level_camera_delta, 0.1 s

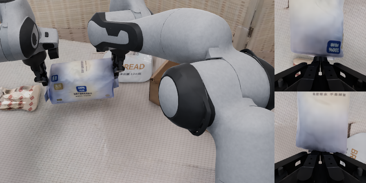R -73 839 791, -15 99 -3, -19 0 98, 1. L -303 835 746, 8 100 2, 18 1 -98, 2. Camera 991, 0 77 64, 100 0 0

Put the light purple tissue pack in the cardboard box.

R515479489499506502499 L538478507499506498498
